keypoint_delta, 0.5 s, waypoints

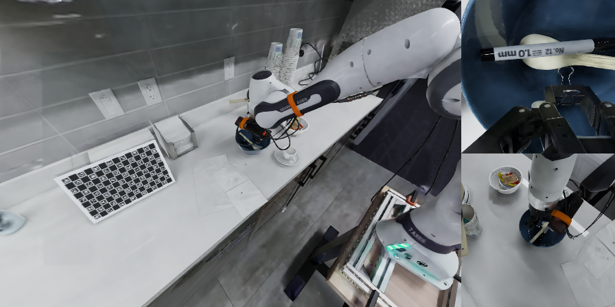R 147 563 617, 10 99 12, -79 1 61, 32. Camera 601, 1 74 67, 100 -1 0

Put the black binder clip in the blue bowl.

R495512504493500511515500494
